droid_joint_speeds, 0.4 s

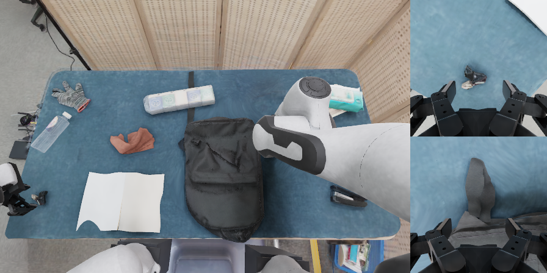R joints 9 4 -3 -146 0 149 55, 452 -209 107, 0 0 -100, -100 8 0, 78. L joints 35 2 27 -153 -3 155 71, 193 620 87, 0 -1 -100, -78 -63 1, 68. Camera 157 8 853, 36 4 -93, 7 -100 -1

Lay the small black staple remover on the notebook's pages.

[0.00, 0.00, 0.00, 0.00, 0.00, 0.00, 0.00, 0.08, 0.01, 0.19, 0.00, 0.10, -0.22, 0.07, -0.37, 0.11]
